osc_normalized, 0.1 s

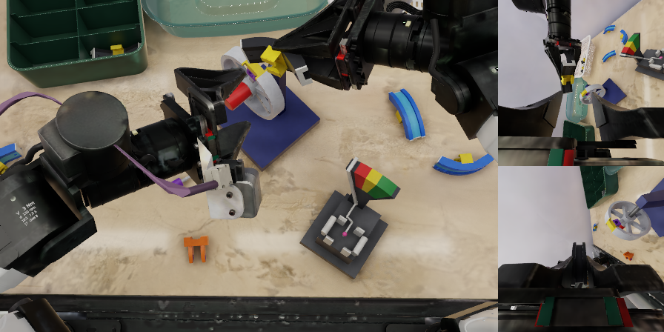R 327 -40 326, 39 85 -36, -15 -33 -93, 30. L 257 16 326, 47 -85 -23, -59 -11 -80, 61. Camera -2 -2 848, 33 1 -94, 1 -100 -1

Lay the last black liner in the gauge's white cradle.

[-0.010, -0.009, 0.011, 0.041, 0.069, -0.011, 0.63, 0.001, -0.002, 0.005, -0.002, -0.006, 0.002, -0.46]
